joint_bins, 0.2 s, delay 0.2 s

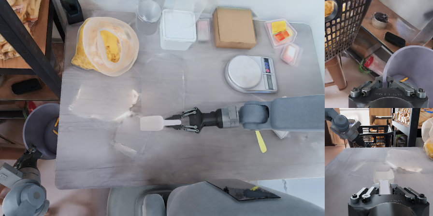R joints -158 -48 70 102 56 31 -8, 304 41 29, 0 92 -38, 100 0 0, 24. L joints 125 -34 -45 -107 -96 -8 -21, 250 537 -96, 59 25 -77, 63 -74 24, 10. Camera 153 204 854, 24 -17 -96, -4 -99 16

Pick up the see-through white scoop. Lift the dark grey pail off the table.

128 127 128 127 128 129 128 0 128 128 128 128 128 128 128 0
